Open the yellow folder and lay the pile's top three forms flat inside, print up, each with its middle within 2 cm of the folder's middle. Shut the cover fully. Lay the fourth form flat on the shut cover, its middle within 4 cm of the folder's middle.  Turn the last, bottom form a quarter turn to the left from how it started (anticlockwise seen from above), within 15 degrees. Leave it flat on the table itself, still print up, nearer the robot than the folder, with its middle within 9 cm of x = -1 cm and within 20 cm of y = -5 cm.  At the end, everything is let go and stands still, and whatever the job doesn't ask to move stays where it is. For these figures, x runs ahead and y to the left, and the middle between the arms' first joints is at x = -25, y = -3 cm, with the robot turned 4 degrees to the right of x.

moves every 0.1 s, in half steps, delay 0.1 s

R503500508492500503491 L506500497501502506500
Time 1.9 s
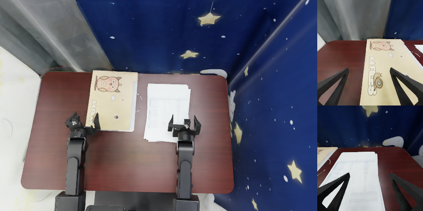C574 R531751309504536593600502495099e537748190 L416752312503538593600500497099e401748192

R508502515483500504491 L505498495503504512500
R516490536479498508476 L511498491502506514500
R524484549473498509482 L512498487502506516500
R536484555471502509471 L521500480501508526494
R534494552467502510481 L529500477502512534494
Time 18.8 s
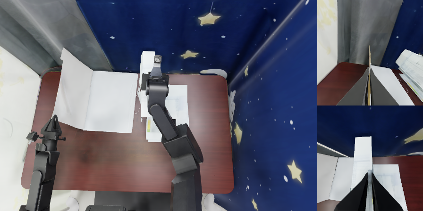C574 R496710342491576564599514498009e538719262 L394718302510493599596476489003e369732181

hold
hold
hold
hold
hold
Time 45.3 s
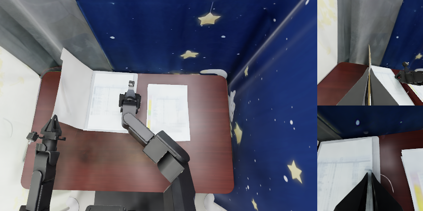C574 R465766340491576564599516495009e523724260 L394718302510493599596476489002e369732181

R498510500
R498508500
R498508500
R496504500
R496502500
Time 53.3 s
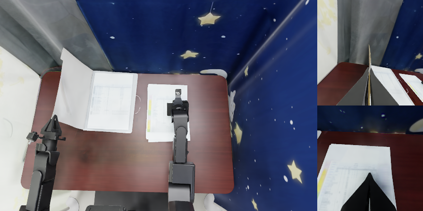C574 R523765332497574567600501503000e533745222 L394718302510493599596476489002e369732181

R506514499e516498500
R506516499e516498498
R504516497
R494516497
R492516497
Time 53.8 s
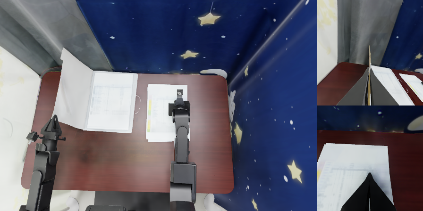C574 R525767332499574567600500502000e535745222 L394718302510493599596476489002e369732181

R494516497
R494516497
R492514497
R494512497
R492512497
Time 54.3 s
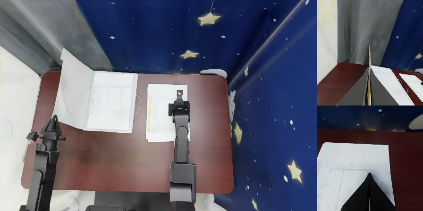C574 R525768332498574568600500502000e535745222 L394718302510493599596476489002e369732181

R492510497
R492510497
R492510497
R494510497
R497510496
R497510496
R498510498
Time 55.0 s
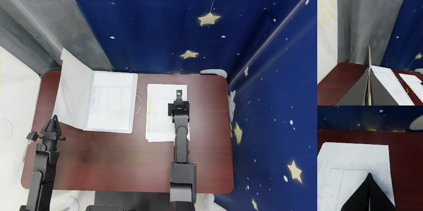C574 R525768332498573568600500503000e535745222 L394718302510493599596476489002e369732181

R498510498
R498510496
R498508496
R498508496
R498510496
R498508498
R498508496
R498502480
R501496462
R504496438
R507498426
R511498425
R513498423
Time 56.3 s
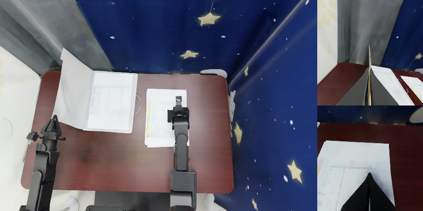C574 R524768323497574567600500504000e535747213 L394718302510493599596476489002e369732181

R516498421
R516496421
R520498422
R520498420
R522498420
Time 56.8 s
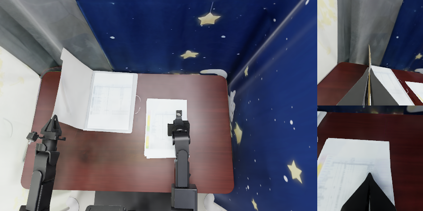C574 R524768306496574567600501505000e536748197 L394718302510493599596476489002e369732181

R520498420
R522498420
R520498422
R520498422
R519498426
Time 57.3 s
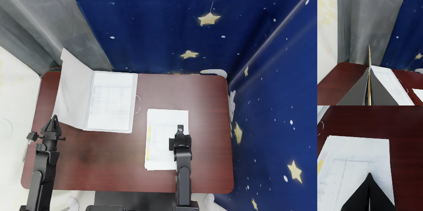C574 R525768290496573568600501504000e536747181 L394718302510493599596476489002e369732181

R519498446
R520498454
R517498458
R518498454
R517498462
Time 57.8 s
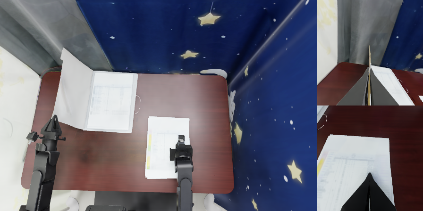C574 R526768279496573568600501504000e537744169 L394718302510493599596476489002e369732181

R516498468
R516498472
R515498474
R515498476
R515498474
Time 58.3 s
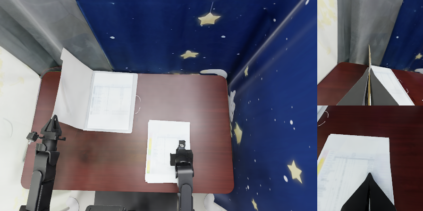C574 R526768274496573568600501504000e537742164 L394718302510493599596476489002e369732181

R515498476
R516498482
R516498488
R515498490
R515498490
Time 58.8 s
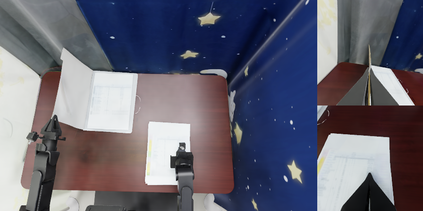C574 R526768272496574568600501504000e537741162 L394718302510493599596476489002e369732181

R515498490
R515498490
R515498490
R515498490
R515498490
R515498492
R515498492
R515498490
R515498490
R511492493
R507486495
R501468512498504498500
R492450531496504498500
R480452564496506498500
R467454589500506500500
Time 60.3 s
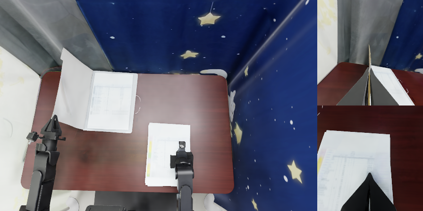C574 R526768271498580560600501502000e535743166 L394718302510493599596476489002e369732181

R464462596500506502500
R469470591496506500500
R471474587494506499500
R469472589496506500500e484510611
R472472583496506500500e491504606
